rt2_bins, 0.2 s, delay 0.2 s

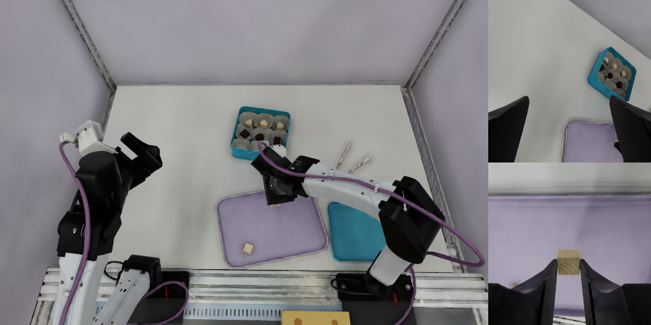R 232 -38 79, 37 14 -92, 22 -97 -6, 24. L 231 290 311, 92 10 -37, 27 -85 46, 86. Camera -160 18 965, 50 3 -86, 2 -100 -3

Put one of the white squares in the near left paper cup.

0 148 137 135 133 128 126 215 128 128 128 128 128 128 0
